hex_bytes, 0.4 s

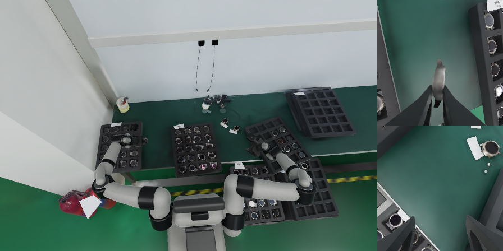R 379 1196 502, -40 83 38, 62 -5 78, 57. L -314 1183 540, 40 84 37, 91 -40 -8, 11. Camera 1316, -1 87 49, 100 1 0

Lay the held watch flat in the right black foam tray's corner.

A1A6618DB8788F46655A67C297484772872E839FF3
